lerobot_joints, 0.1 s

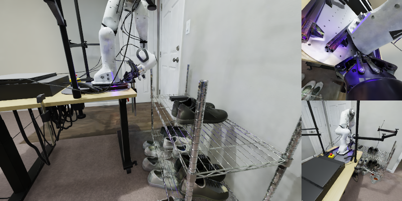R joints 2 22 -16 -160 11 122 -53, 82 -24 42, -78 30 -54, -11 79 60, 5. Camera -47 -1039 217, 34 88 -33, 93 -36 -1
{"j1.pos": 1.7, "j2.pos": 21.9, "j3.pos": -16.5, "j4.pos": -159.8, "j5.pos": 11.3, "j6.pos": 122.5, "j7.pos": -53.0, "grip.pos": 6}

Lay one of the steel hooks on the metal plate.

{"j1.pos": 1.9, "j2.pos": 20.7, "j3.pos": -16.7, "j4.pos": -160.4, "j5.pos": 11.1, "j6.pos": 122.4, "j7.pos": -52.3, "grip.pos": 0}
